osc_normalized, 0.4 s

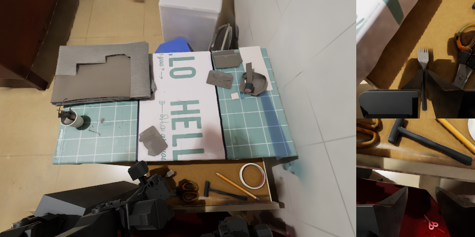R 132 -184 -54, 35 11 -93, 42 -91 5, 39. L 201 53 -59, 54 -27 -80, -66 -73 -20, 4. Camera 242 5 519, 30 9 -95, 26 -96 0

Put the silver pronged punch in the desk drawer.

[0.000, 0.000, 0.000, 0.000, 0.000, 0.000, 0.08, 0.000, -0.004, -0.034, 0.000, 0.000, 0.000, 1.00]
